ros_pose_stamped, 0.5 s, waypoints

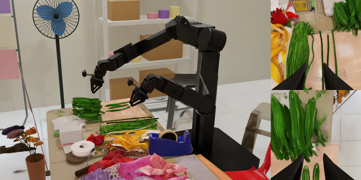R 593 -171 130, 38 -4 -93, -6 -100 2, 37. L 448 149 147, 65 -12 -75, -15 -99 2, 33. Camera 985 1688 821, -32 -88 -34, -94 34 0
right_pose: {position: {x: 0.5928, y: -0.1710, z: 0.1302}, orientation: {x: 0.981, y: -0.025, z: 0.193, w: 0.016}}
right_gripper: {position: 0.0370}
left_pose: {position: {x: 0.4479, y: 0.1495, z: 0.1472}, orientation: {x: 0.934, y: -0.067, z: 0.348, w: 0.038}}
left_gripper: {position: 0.0328}

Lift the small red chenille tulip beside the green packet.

right_pose: {position: {x: 0.6576, y: -0.1665, z: 0.1356}, orientation: {x: 0.975, y: -0.048, z: 0.215, w: 0.013}}
right_gripper: {position: 0.0376}
left_pose: {position: {x: 0.4499, y: 0.1695, z: 0.1565}, orientation: {x: 0.930, y: -0.067, z: 0.360, w: 0.027}}
left_gripper: {position: 0.0340}
